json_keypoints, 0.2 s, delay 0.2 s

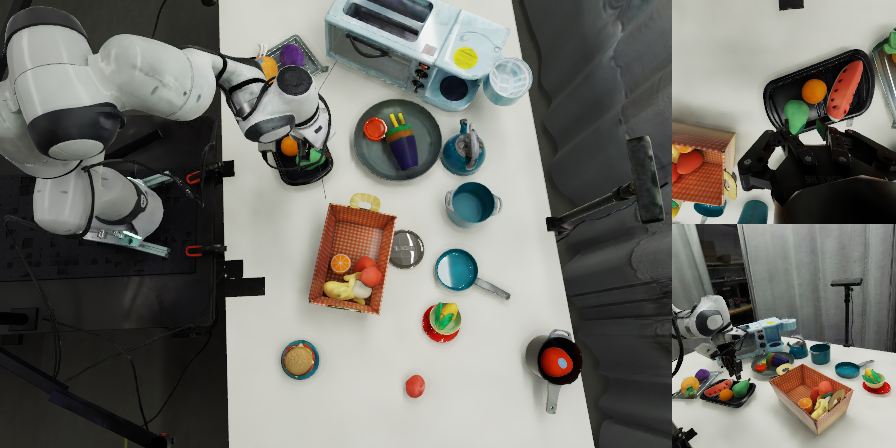R 461 146 104, 0 0 -100, 2 100 0, 53. Camera 518 -342 1285, 1 23 -97, 100 -4 0
{"arm": {"points": [460.9, 145.6, 224.4, 460.6, 109.4, 104.3, 461.7, 182.3, 104.4]}}

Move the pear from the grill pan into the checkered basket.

{"arm": {"points": [466.5, 144.0, 180.2, 466.5, 96.1, 60.0, 467.1, 192.6, 60.3]}}
